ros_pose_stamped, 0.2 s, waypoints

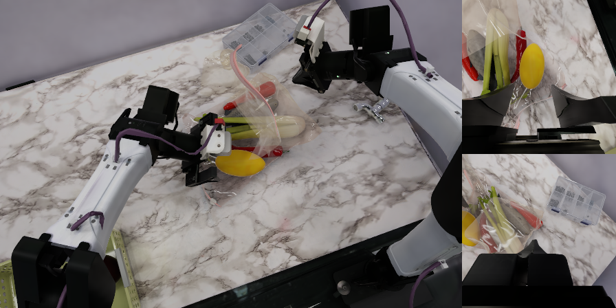R 472 -286 134, 59 56 -58, 70 -71 4, 0. L 360 -41 81, -26 -76 -60, -95 32 0, 88. Camera 143 -10 743, 31 -10 -95, -33 -94 -1
right_pose: {position: {x: 0.4716, y: -0.2858, z: 0.1342}, orientation: {x: -0.819, y: -0.348, z: -0.429, w: 0.157}}
right_gripper: {position: 0.0000}
left_pose: {position: {x: 0.3598, y: -0.0415, z: 0.0806}, orientation: {x: 0.519, y: -0.727, z: 0.262, w: 0.364}}
left_gripper: {position: 0.0881}

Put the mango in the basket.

right_pose: {position: {x: 0.4639, y: -0.2780, z: 0.1285}, orientation: {x: -0.824, y: -0.342, z: -0.415, w: 0.178}}
left_pose: {position: {x: 0.3598, y: -0.0465, z: 0.0877}, orientation: {x: 0.506, y: -0.730, z: 0.271, w: 0.371}}
left_gripper: {position: 0.0888}
